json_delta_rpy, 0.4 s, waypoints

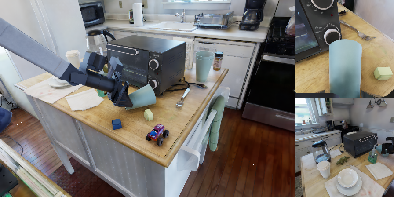R 449 -164 40, 68 -49 -54, -59 -80 -1, 74. Camera 7 -555 423, 70 46 -54, 52 -85 -5

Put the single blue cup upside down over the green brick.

{"arm": {"position": {"x": -1.5, "y": -2.6, "z": -5.7}, "rotation": {"roll": 0.0, "pitch": 0.3, "yaw": -0.1}, "grip": 0.54}}
